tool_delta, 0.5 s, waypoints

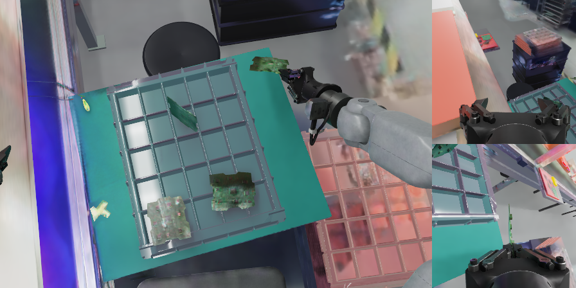R 165 1063 597, -45 55 70, 5 -77 64, 4. L -366 684 255, 14 59 79, 98 0 -18, 89. Camera 1216, 0 94 35, 100 0 0

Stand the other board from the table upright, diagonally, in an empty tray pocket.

R521489514516482559497
